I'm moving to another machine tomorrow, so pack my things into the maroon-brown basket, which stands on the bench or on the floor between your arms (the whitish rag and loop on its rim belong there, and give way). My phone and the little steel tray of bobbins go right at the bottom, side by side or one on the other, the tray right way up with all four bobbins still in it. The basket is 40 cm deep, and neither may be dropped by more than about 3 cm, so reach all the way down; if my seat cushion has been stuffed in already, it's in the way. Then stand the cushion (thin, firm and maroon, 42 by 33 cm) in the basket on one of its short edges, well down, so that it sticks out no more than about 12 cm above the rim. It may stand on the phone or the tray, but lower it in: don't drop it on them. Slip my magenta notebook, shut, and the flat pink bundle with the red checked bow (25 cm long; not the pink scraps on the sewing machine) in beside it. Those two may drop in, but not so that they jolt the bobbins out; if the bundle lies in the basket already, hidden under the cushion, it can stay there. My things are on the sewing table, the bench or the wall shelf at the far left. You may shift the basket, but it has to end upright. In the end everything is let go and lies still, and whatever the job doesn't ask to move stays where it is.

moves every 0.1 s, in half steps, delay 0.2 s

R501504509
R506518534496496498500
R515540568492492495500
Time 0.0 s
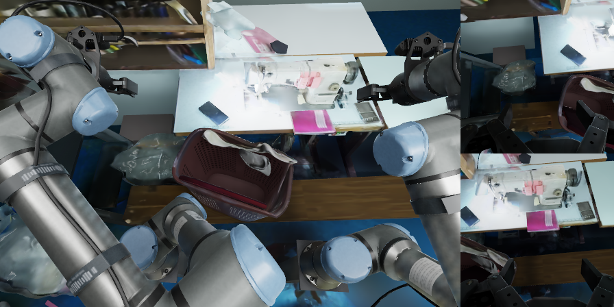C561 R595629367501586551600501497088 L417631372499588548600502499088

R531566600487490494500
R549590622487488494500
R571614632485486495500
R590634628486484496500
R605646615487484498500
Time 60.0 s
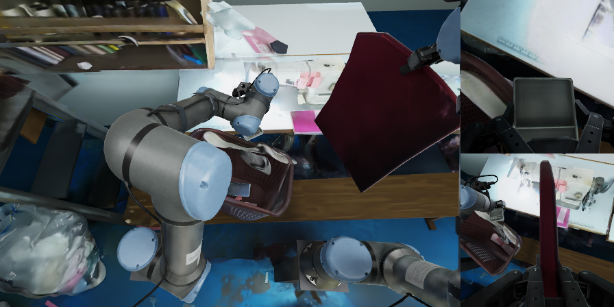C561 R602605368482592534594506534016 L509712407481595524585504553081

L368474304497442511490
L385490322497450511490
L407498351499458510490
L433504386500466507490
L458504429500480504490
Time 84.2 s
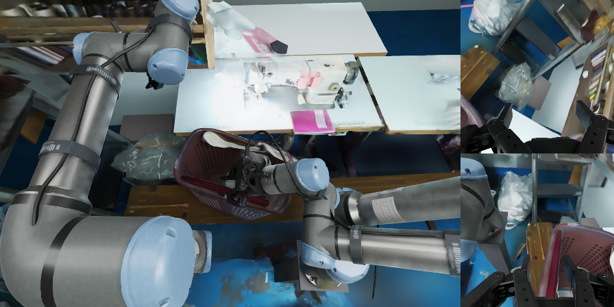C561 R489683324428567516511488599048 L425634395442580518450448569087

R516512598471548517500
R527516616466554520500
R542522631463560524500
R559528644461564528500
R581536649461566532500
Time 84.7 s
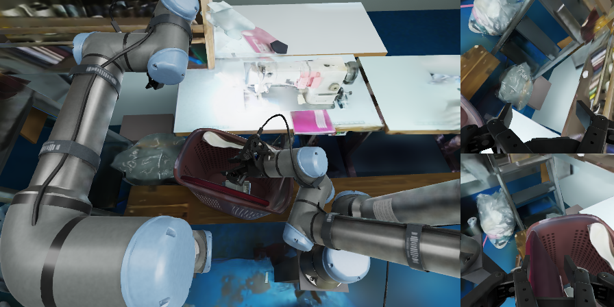C561 R493686345427563527545513588048 L425634395442580518450448569087

R606544651461568537500
R628552645463570540500
R649558635464570542500
R666562616468568544500
R682566595471566545500
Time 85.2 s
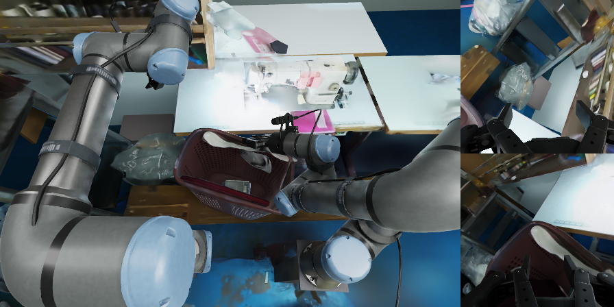C561 R515695379431554548573552545048 L425634395442580518450448569087

R689568572475564545500
R689568548477558544500
R679566524481554542500
R667562503486548539500
R649556489489544537500
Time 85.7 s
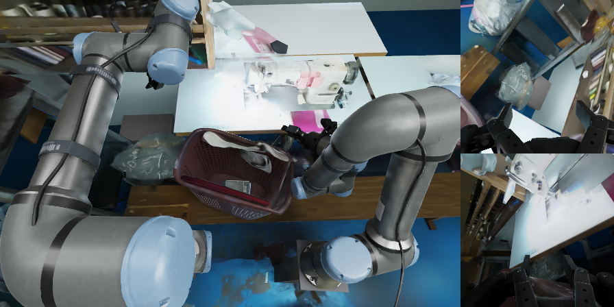C561 R557710397444545570559581495048 L425634395442580518450448569087

R626548481492536530500
R600538476494528525500
R571528479497520518500
R543518486498512513500
R518508494499506505500
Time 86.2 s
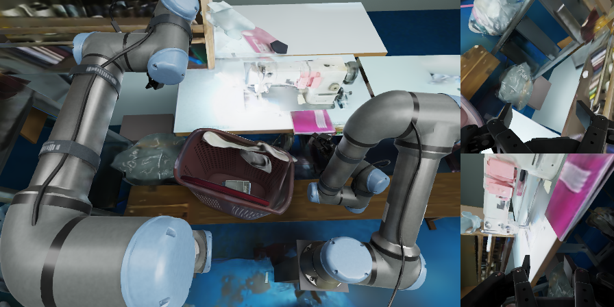C561 R587722394457538582532591475048 L425634395442580518450448569087

R504500500
R500500500
hold
hold
hold
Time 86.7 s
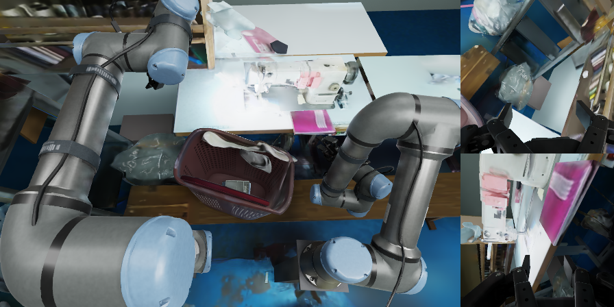C561 R591723393459537583527592473048 L425634395442580518450448569087

R504504514504502502500
R517522548514510508500
R534546582526520520500
R543570588535526528500
R541580566538524533500
R532580534534520531500
R521558511525512522500
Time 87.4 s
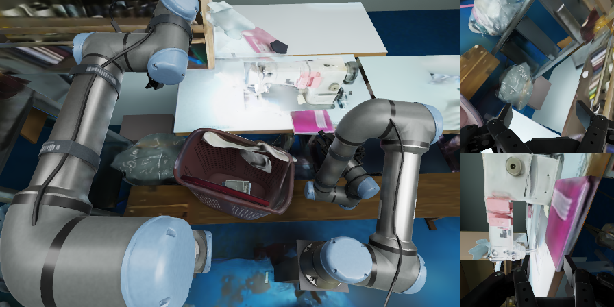C561 R596730405465521591515597484048 L425634395442580518450448569087

R508528502511504510500
R503506501
hold
hold
hold
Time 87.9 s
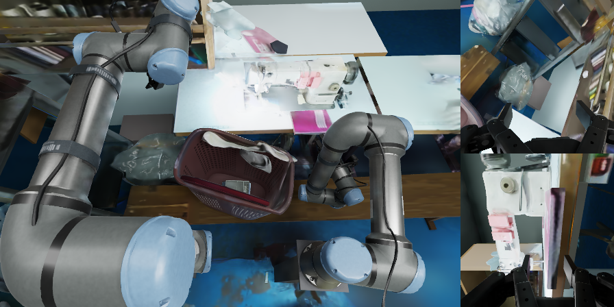C561 R600741409471500596500600500048 L425634395442580518450448569087

R498502508
R496508516
R492512526
R492514526
R492514526
R491512524
R489512525
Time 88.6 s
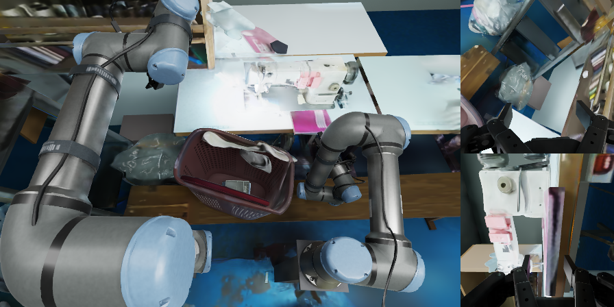C561 R600742413472500596500600500048 L425634395442580518450448569087

R489510525
R491508524
R493506523
R492504518500500500495
R495502515500500500495
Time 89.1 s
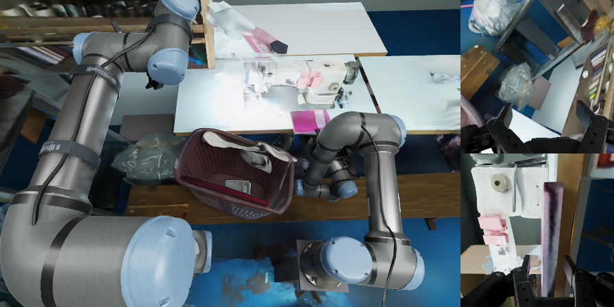C561 R598744419472500596500600500048 L425634395442580518450448569087

R496502509500500500460
R498502504500500500460
R498500501500500500460
R498500501500500500475
R498502501500500500483
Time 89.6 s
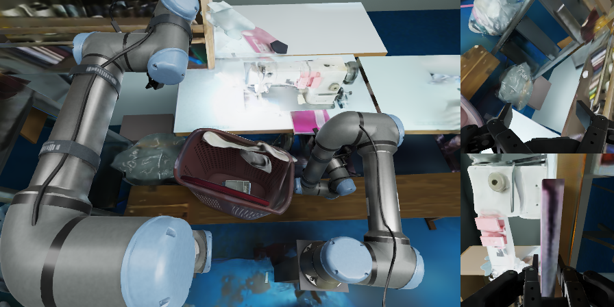C561 R597744421472500596500600500021 L425634395442580518450448569087

R498500501500500500483
R498500501500500500483
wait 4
R501490497
R502478496
R505468492
R508468490
R512470488
R512470488
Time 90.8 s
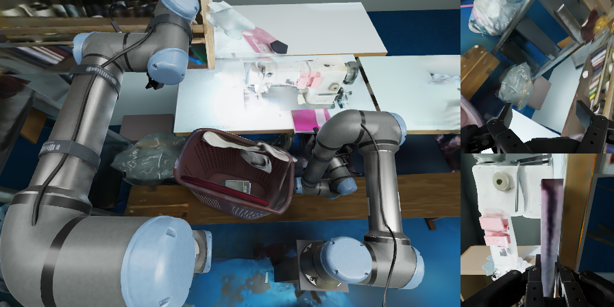C561 R597741421472500596500600500018 L425634395442580518450448569087

R509478492
R504490495
R502496499
hold
hold
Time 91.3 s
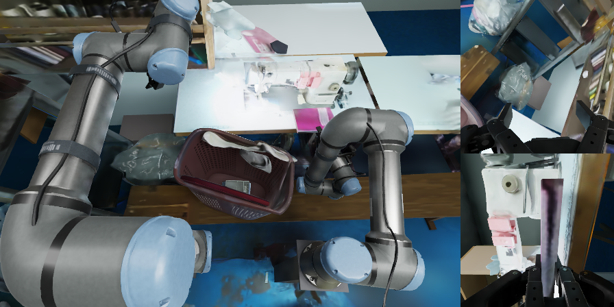C561 R599736419472500596500600500018 L425634395442580518450448569087

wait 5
R496492500497496499490
R478474499492490495490
R455448491485478490490
R435424473480468486490
R425410452477462485490
R424408431477460488490
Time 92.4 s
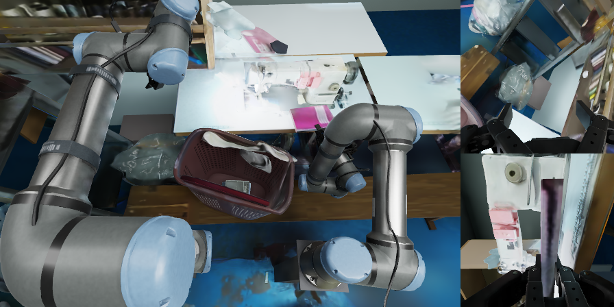C561 R596732418467505594503600496018 L425634395442580518450448569087

R429414419480462493490
R441430421485468498490
R462456444492480498490
R483482475497492499490
R496496493
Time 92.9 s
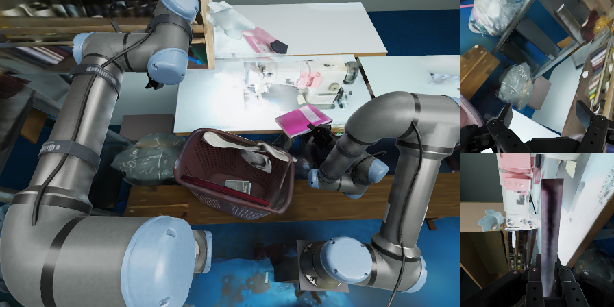C561 R578711402440524577515597481018 L425634395442580518450448569087

hold
hold
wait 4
R489496502497498502490
R463482501490496506490
R424460496482490513490
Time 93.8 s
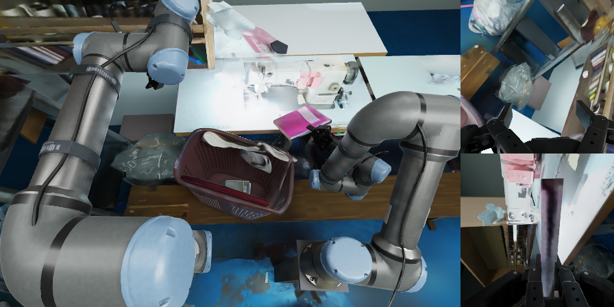C561 R577710400439524575515597481018 L425634395442580518450448569087

R384438485472486519490
R353424468463482524490
R330416445454482525490
R322418419450480525490
R324422391445480521490
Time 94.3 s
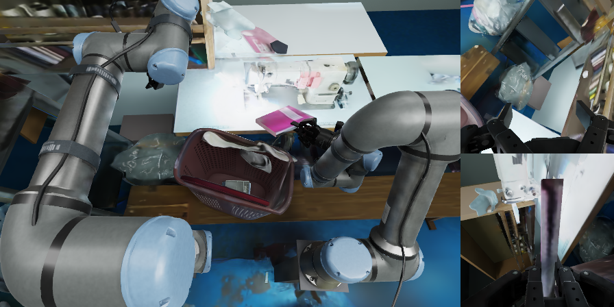C561 R558701397430529565507594465018 L425634395442580518450448569087

R337432366441480519490
R357442348443480513490
R383456342445482509490
R410470344449484504490
R436482357454488501490
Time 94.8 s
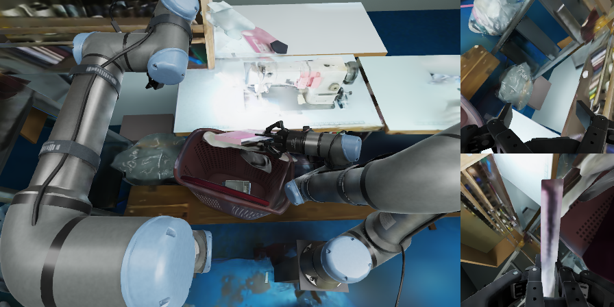C561 R517684368415541534502567426018 L425634395442580518450448569087

R458492378462490499490
R474496409473494497490
R485500444482496497490
R495500475492498498490
R501500495
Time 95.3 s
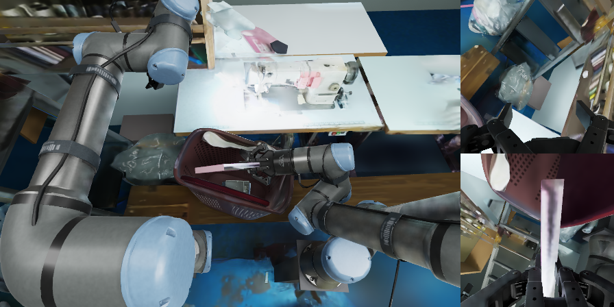C561 R505681341413548514509542410018 L425634395442580518450448569087

hold
hold
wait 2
R493508511498502497490
R475536536494508485490
R448580570483516468490
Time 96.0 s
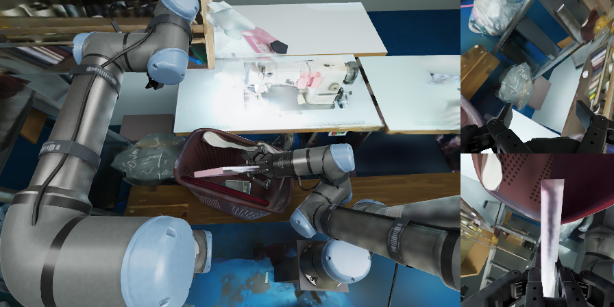C561 R504681338414549511510538408018 L425634395442580518450448569087

R429626593478522450490
R420664605477526437490
R423692601481528425490
R433708591488526417490
R449708574496522414490
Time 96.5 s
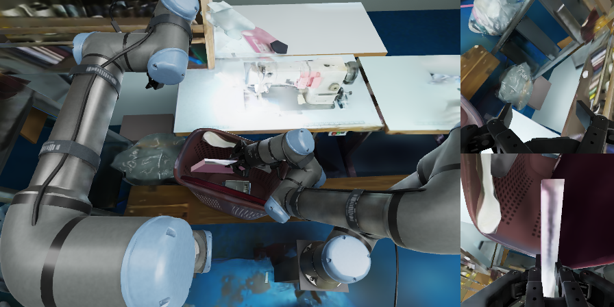C561 R491706356437576514506523403018 L425634395442580518450448569087

R463694559506516415490
R474668546512510423490
R483634534516504433490
R488598523514500450490
R494560513509500469490
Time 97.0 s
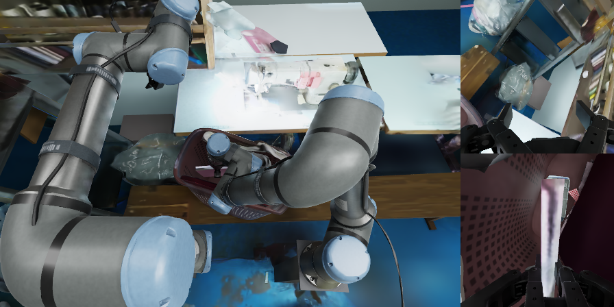C561 R481749371499598521505521402018 L425634395442580518450448569087

R496528505505500488490
R498508501
hold
hold
hold
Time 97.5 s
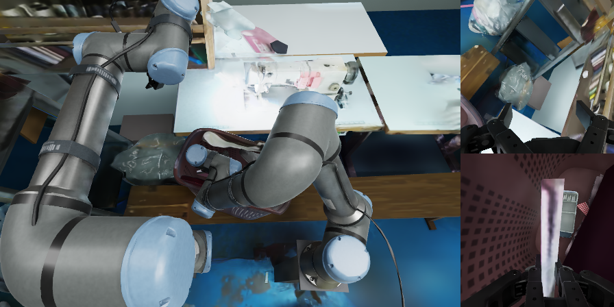C561 R480759374516595527509525404018 L425634395442580518450448569087

R502500499499500498519
R502498499499500498519
R500492500500500500519
R498488501501500502510
R498482501
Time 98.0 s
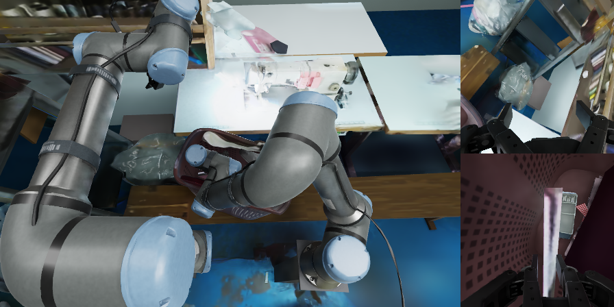C561 R480759374517595526509525404027 L425634395442580518450448569087

R500480500
R500486500
R500494500
hold
hold
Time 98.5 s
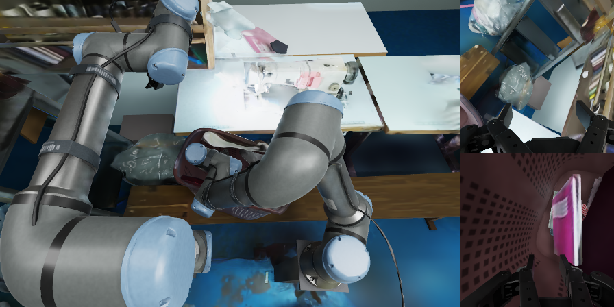C561 R480756374517595527509525404037 L425634395442580518450448569087

hold
hold
hold
hold
hold
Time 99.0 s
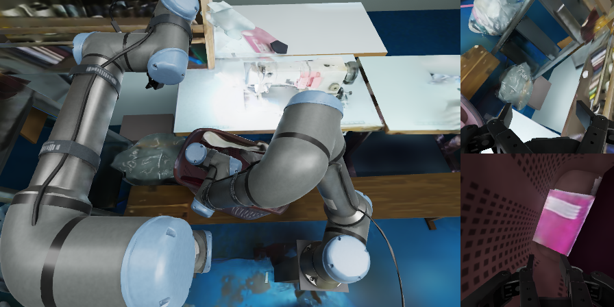C561 R480756374517595527509525404037 L425634395442580518450448569087

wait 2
R503492498
R514472496498506508500
R531446489495512519500
R548420483493520532500
R562402475492522537500
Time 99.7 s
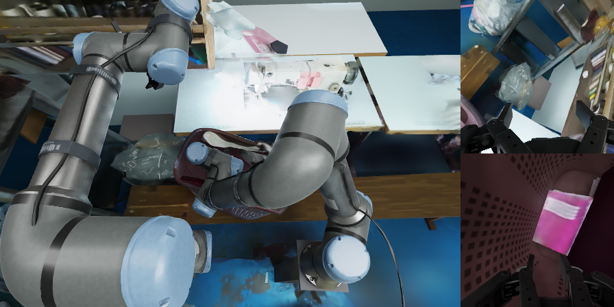C561 R481753373514596526506525403037 L425634395442580518450448569087

R576390467491526545500
R584386457491526547500
R590386447491526552500
R592394439491524552500
R590404433493522551500
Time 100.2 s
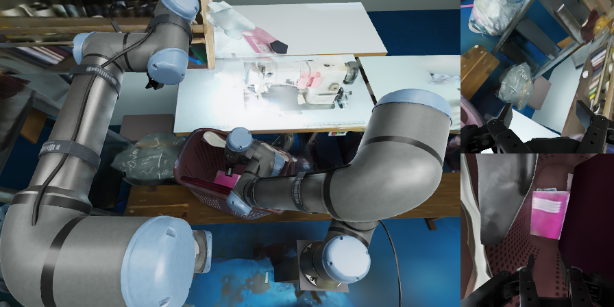C561 R495733367490598519484518403037 L425634395442580518450448569087

R583418432493518546500
R572434434495514543500
R562450440497512534500
R546466452499508526500
R529480471500506516500
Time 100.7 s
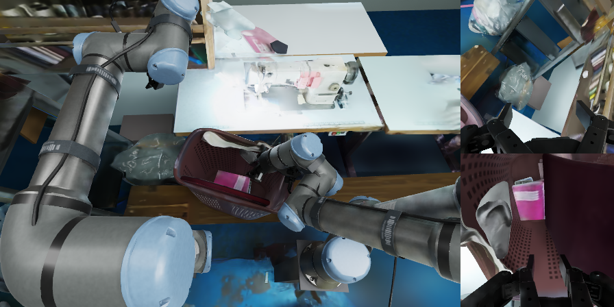C561 R516711350454587518464500407037 L425634395442580518450448569087

R512492488500502507500
R503498498
hold
hold
hold
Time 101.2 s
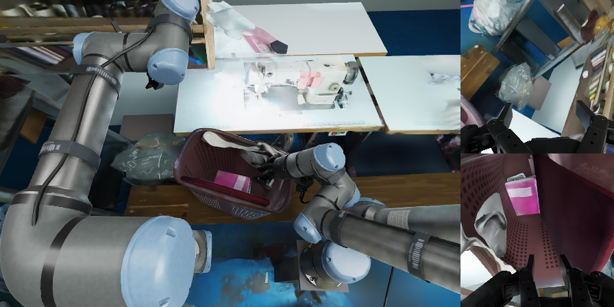C561 R521707345446582519461496408037 L425634395442580518450448569087

hold
hold
hold
hold
hold
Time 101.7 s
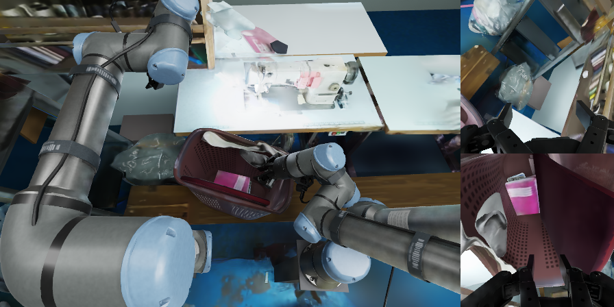C561 R521707345446582520461496408037 L425634395442580518450448569087

hold
hold
hold
hold
hold
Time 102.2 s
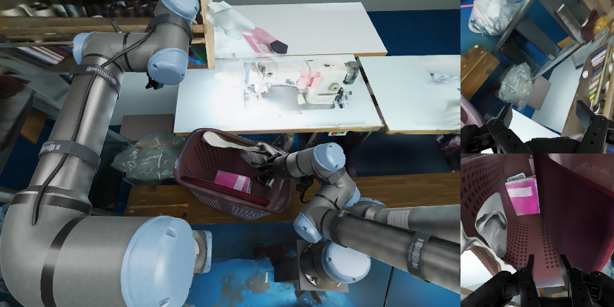C561 R521707345446582519461496408037 L425634395442580518450448569087

done
